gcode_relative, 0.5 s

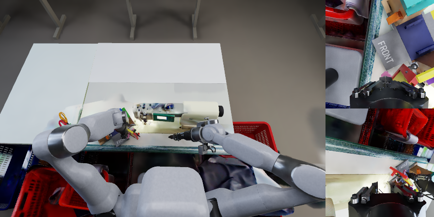R 346 -42 208, 17 62 -77, -31 77 55, 21. L 380 239 83, -2 0 -100, 98 17 -2, 0. Camera 59 -20 1171, 43 3 -90, 2 -100 -2

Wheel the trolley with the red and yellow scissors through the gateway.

T1 G91 G1 X0.0 Y0.0 Z0.0 A0.0 B0.0 C0.0 S21.4
T2 G91 G1 X-8.3 Y51.7 Z68.6 A-0.9 B-2.6 C10.2 S34.0
